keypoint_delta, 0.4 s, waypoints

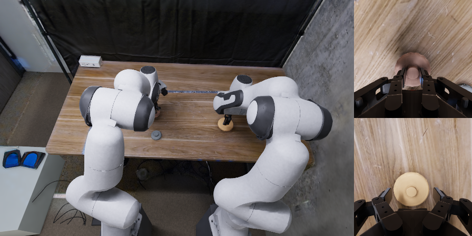R 302 1039 678, -5 100 2, 18 -1 98, 76. L -118 1057 740, 0 100 1, 64 0 -77, 25. Camera 1114, 2 84 54, 100 -2 0

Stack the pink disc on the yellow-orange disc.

R449493485393462495381470514 L545449461488499522511500473
